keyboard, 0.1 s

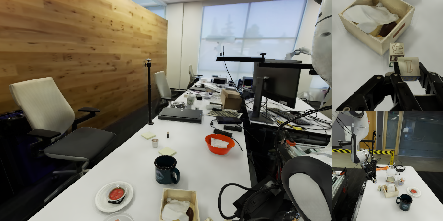R 184 458 317, -38 71 59, 84 -1 54, 30. Camera 564, 0 33 94, 100 -1 0

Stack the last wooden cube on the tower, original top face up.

> x30
